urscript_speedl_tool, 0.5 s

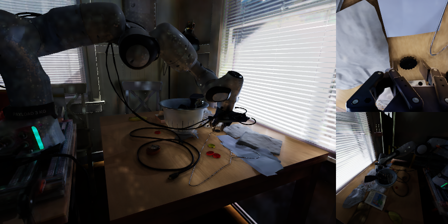R 280 360 914, -4 91 42, -100 0 -9, 45. Camera 373, 0 28 96, 100 -1 0

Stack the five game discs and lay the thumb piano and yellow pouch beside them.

speedl(in_tool([0.001, 0.000, -0.009, 0.00, 0.00, -0.01]), a=5)
rq_move(255)
